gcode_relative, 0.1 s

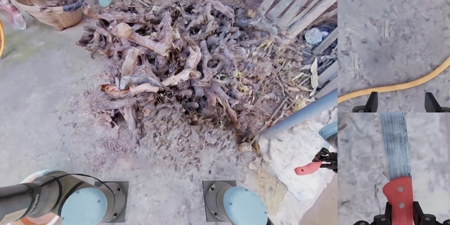R 155 -744 105, 5 -4 -100, -78 -63 -1, 30. L -465 570 312, 0 0 -100, 97 24 0, 64. Camera 75 -6 803, 45 -1 -89, -1 -100 1

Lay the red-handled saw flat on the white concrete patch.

T1 G91 G1 X-3.6 Y-5.7 Z-4.9 A-0.1 B0.3 C1.0 S0.5
